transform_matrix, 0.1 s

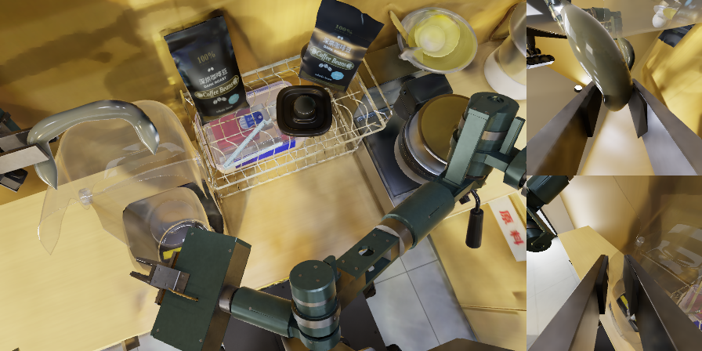R 322 234 476, 53 71 -46, 80 -60 -1, 14. L 489 277 627, -17 -96 21, 86 -25 -45, 26. Camera 232 78 1070, 27 -10 -96, -34 -94 0
right matrix: 0.281 0.799 0.532 0.322 0.360 -0.601 0.713 0.234 0.890 -0.009 -0.456 0.476; gripper: 0.014
left matrix: -0.483 0.858 -0.174 0.489 -0.099 -0.251 -0.963 0.277 -0.870 -0.447 0.207 0.627; gripper: 0.026

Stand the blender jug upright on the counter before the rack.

right matrix: 0.306 0.782 0.542 0.318 0.375 -0.623 0.687 0.170 0.875 -0.007 -0.484 0.457; gripper: 0.000
left matrix: -0.485 0.857 -0.174 0.489 -0.101 -0.253 -0.962 0.277 -0.869 -0.449 0.209 0.627; gripper: 0.023
